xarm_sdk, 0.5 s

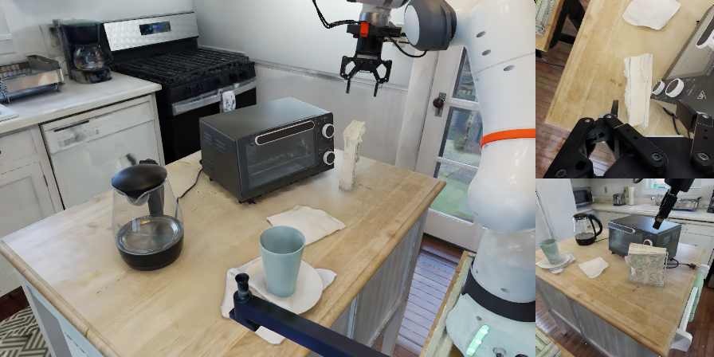R 474 -400 273, -9 36 -93, 96 28 2, 76. Camera 35 673 611, 51 -71 -48, -81 -59 0
arm.set_servo_cartesian([474.3, -400.4, 272.7, 179.0, -21.8, 106.5])
arm.set_gripper_position(728)

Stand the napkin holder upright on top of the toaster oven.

arm.set_servo_cartesian([479.7, -403.0, 270.1, 177.8, -22.1, 106.6])
arm.set_gripper_position(730)
